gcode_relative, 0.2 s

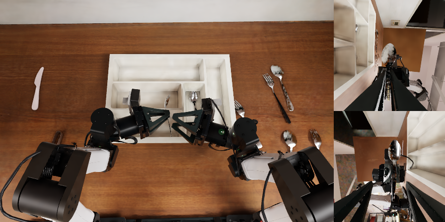R 281 -4 168, 32 95 -2, -2 -1 -100, 69. L 309 26 155, 32 -95 -5, 6 -3 100, 10. Camera 30 35 886, 37 -2 -93, -2 -100 1

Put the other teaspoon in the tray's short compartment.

T1 G91 G1 X0.2 Y-0.5 Z-0.4 A-0.1 B0.2 C0.0 S70.5
T2 G91 G1 X-1.3 Y-9.6 Z-1.0 A0.0 B-0.3 C-0.3 S0.0
